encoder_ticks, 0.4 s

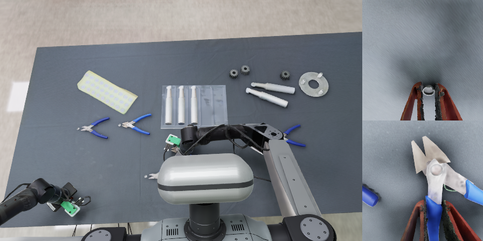R joints 14 173 -81 -32 -87 35, 364 21 16, 5 8 -100, 84 -55 0, 14. L joints 2 90 -59 27 53 96, 208 511 14, 1 0 -100, -69 72 0, 10. Camera 28 43 1165, 39 -1 -92, -7 -100 -2
2202,4015,1129,1681,1060,2447,14,2065,3068,1376,2358,2651,3137,10

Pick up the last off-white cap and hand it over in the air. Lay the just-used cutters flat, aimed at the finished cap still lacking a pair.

2202,4015,1129,1681,1060,2447,32,2060,3071,1374,2351,2657,3141,32
